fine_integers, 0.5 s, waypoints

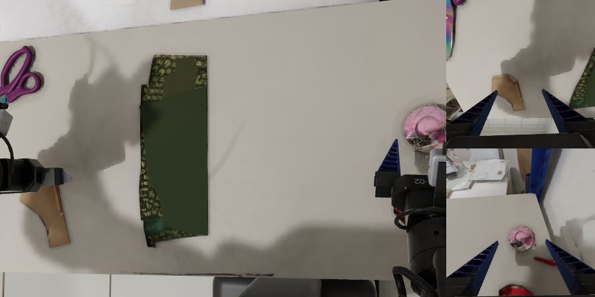R 334 -319 63, 79 -1 -62, -2 -100 -1, 103. L 276 340 52, 0 0 -100, 7 -100 0, 101. Camera 296 -211 839, 4 26 -96, 1 -97 -26
33407,-31871,6256,28236,-263,13767,10340,27640,34029,5235,31381,1056,-56,10149

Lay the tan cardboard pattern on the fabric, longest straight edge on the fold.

33414,-31843,6275,28239,-273,13758,10340,26315,38695,2447,31401,436,52,10262
